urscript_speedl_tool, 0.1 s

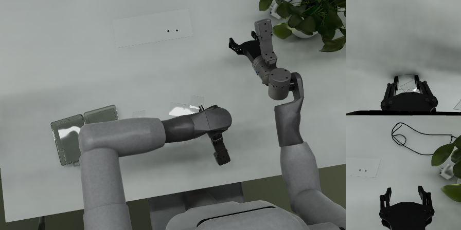R 240 1017 397, -25 58 77, 95 2 30, 72. L 114 1117 95, 0 100 0, -90 0 -43, 44. Camera 1131, 0 99 13, 100 0 0

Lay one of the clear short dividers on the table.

speedl(in_tool([0.000, 0.000, 0.000, 0.00, 0.00, 0.00]), a=5) # right
rq_move(0) # right
speedl(in_tool([-0.001, -0.003, -0.017, 0.02, 0.00, 0.02]), a=5) # left
rq_move(124) # left
